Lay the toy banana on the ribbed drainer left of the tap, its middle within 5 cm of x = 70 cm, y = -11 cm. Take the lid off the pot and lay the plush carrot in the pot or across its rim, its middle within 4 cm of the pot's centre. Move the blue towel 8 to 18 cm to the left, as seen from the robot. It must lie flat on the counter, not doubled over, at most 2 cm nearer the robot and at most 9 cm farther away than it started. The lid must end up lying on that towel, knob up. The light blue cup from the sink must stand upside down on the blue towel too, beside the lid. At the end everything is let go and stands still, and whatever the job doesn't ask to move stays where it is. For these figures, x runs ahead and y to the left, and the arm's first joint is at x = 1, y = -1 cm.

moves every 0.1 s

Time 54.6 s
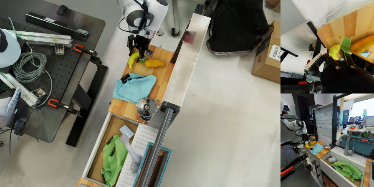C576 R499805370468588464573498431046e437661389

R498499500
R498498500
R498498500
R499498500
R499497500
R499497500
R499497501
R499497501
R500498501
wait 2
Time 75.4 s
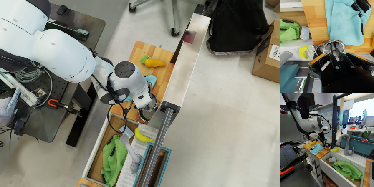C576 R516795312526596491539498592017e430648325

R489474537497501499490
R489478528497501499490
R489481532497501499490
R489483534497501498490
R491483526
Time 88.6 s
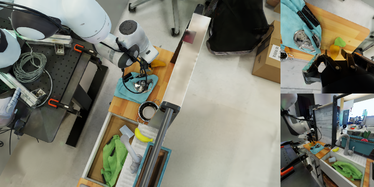C576 R522802362529596499504500600058e440653350

R507508504
R505507503
R503504502
R502501501
hold
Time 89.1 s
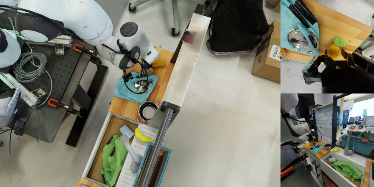C576 R523804363530595500504498600058e441656350

R500497499
R499497499
R498498500
R498498500
R498498500
R498498500
R498498500
R498498500
R498498500
R498498500
R498498500
R497498500
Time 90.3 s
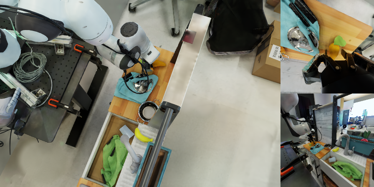C576 R524804363531595500503499600058e441656350

R497499500
R498499500
hold
hold
hold
hold
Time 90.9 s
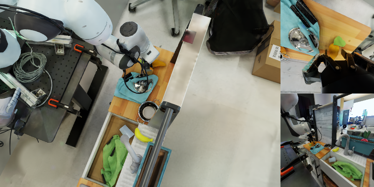C576 R523803363530595500503499600058e441655350

R500501499500501500460
R500501499500501500460
R500501499500500500460
R500501499500500500460
R500501499500500500464
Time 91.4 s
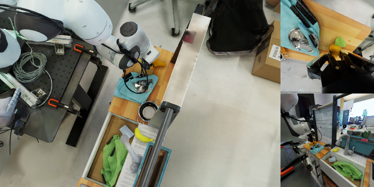C576 R523803363530595500504499600028e440655350

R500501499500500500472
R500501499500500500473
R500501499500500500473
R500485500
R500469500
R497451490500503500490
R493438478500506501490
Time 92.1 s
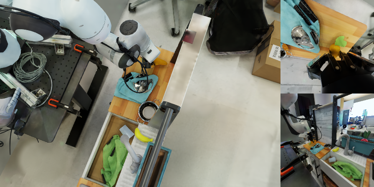C576 R524797362531595501505497600028e439651348

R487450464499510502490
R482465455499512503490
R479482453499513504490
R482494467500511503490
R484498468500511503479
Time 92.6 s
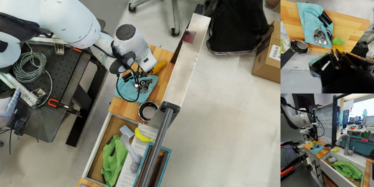C576 R520786346529596496519498598009e433640341

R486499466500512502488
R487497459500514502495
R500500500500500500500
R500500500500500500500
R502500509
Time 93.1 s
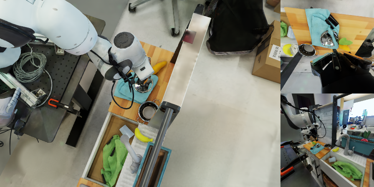C576 R517786339528596495526497597000e431639338

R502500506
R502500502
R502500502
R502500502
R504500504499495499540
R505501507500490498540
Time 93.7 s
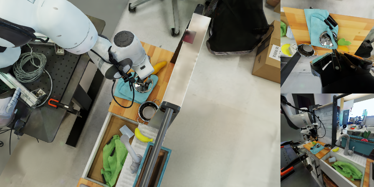C576 R517786341528596496524498597007e431639338

R508501509500484497540
R510501511500479497540
R512502512501476496538
R514504512502474495529
R515505511503473495521
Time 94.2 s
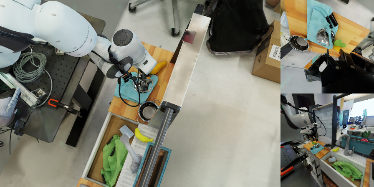C576 R519785346530595502497499600050e431640334

R516506512503473495513
R516507512503473494500
R516507511502475495500
R513507507501482496500
R513507506501484497500
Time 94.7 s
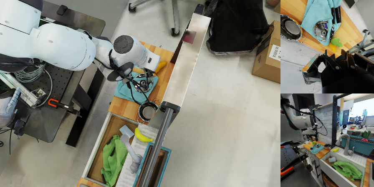C576 R521786351532594513468498595058e429645324

R512506505501485497500
R512505506501484497500
R511505503501488497500
R510505502501488497500
R510506503501487498500
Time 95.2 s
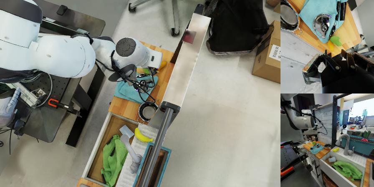C576 R523786354531593519452498588058e427650318

R509505502501489498500
R509505500501493498500
R507505498501497499500
R506505497
R506504498
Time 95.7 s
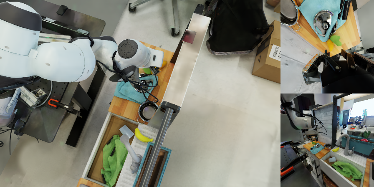C576 R524787355531593521446499584058e427652315

R506503497
R505503497
R503503498
R501502499
hold
